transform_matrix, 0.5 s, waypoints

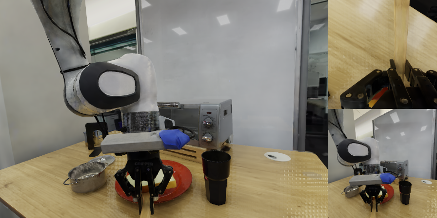R 355 -267 56, -16 -9 -98, -45 89 -1, 21. Camera 80 -468 326, 88 45 -14, 45 -89 -6
matrix: -0.877 -0.452 -0.161 0.355 -0.443 0.892 -0.092 -0.267 0.186 -0.010 -0.983 0.056; gripper: 0.021

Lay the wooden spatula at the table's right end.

matrix: -0.824 -0.446 -0.349 0.411 -0.411 0.895 -0.173 -0.258 0.390 0.001 -0.921 0.062; gripper: 0.000
